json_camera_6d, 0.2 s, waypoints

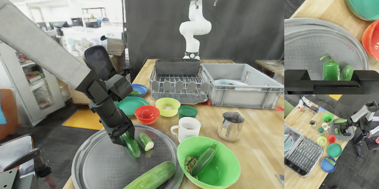R -46 166 489, 24 68 69, 81 -53 24, 29. Camera 405, -5 -89 -46
{"arm": {"position": [-0.046, 0.166, 0.489], "rotation": [-0.531, -0.500, 0.684, 0.812, -0.532, 0.241], "gripper": 0.029}}

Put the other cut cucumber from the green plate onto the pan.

{"arm": {"position": [-0.049, 0.179, 0.484], "rotation": [-0.528, -0.500, 0.686, 0.816, -0.523, 0.247], "gripper": 0.019}}
